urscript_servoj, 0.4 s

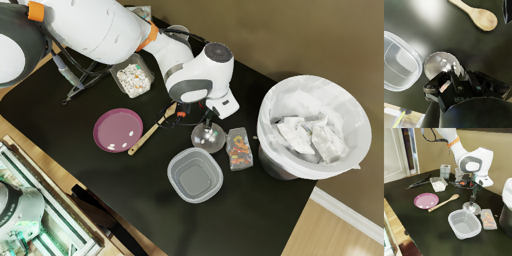R joints -4 44 -18 -103 19 142 27, 596 -232 74, -3 0 -100, 87 50 -3, 26. Camera 240 -453 852, 35 29 -89, 64 -77 0
servoj([-0.0703, 0.7660, -0.3127, -1.7980, 0.3282, 2.4864, 0.4786])
rq_move(179)

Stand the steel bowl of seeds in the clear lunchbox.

servoj([-0.0988, 0.8133, -0.2837, -1.7616, 0.3507, 2.5250, 0.4563])
